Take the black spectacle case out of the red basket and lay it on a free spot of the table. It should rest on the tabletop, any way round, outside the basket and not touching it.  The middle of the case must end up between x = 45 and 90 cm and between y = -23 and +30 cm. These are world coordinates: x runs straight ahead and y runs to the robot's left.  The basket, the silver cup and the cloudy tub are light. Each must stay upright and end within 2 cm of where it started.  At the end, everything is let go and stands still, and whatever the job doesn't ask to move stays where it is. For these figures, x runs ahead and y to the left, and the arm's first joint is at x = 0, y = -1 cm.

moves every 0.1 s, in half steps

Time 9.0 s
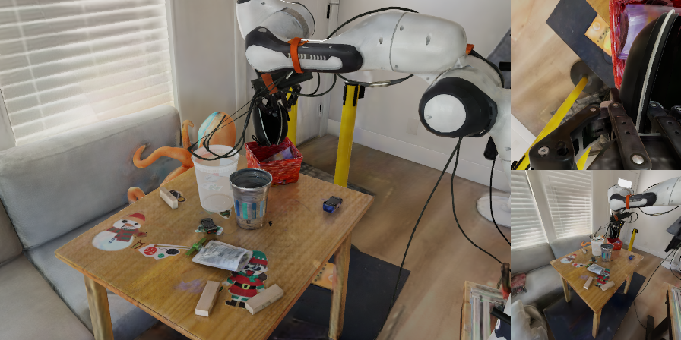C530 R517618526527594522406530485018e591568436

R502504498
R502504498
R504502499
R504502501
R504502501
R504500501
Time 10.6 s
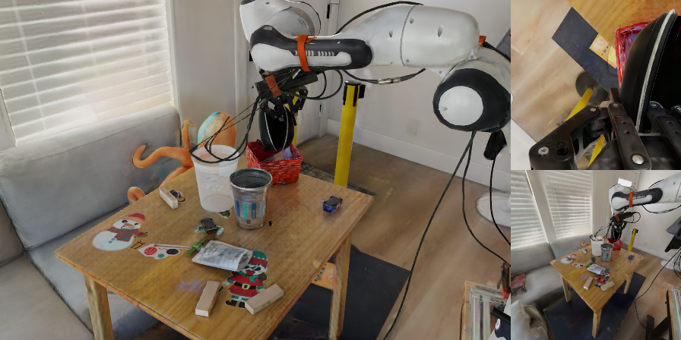C530 R522618517529594517406531490018e596563432

R549494419490516498490
R547496417490516498490
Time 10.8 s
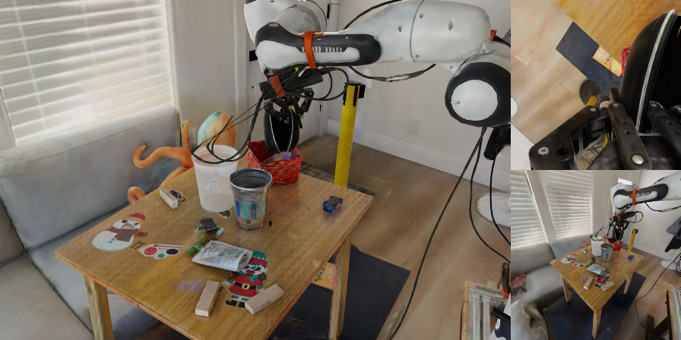C530 R525617512530594513405531493018e599560429

R548498411490516498490
R550498401488518500490
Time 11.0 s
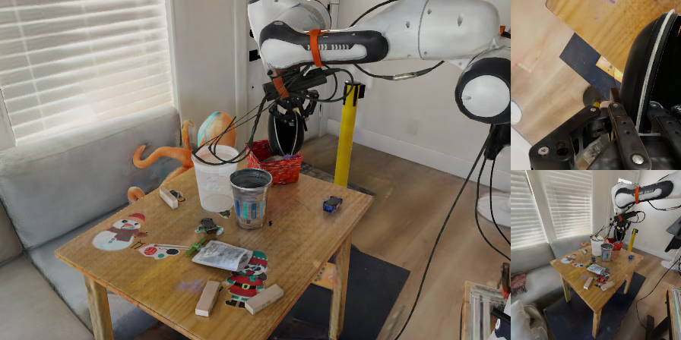C530 R528617506531594510405532495018e601557427

R541498416490516500490
R540496414490516500490
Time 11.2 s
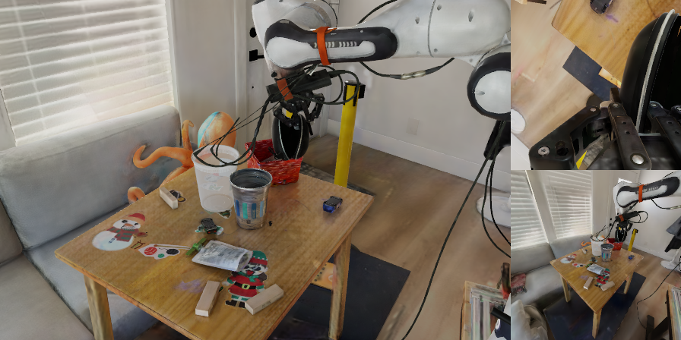C530 R531617501532595507405532498018e605555424

R539498407490518498490
R539500397488518498490
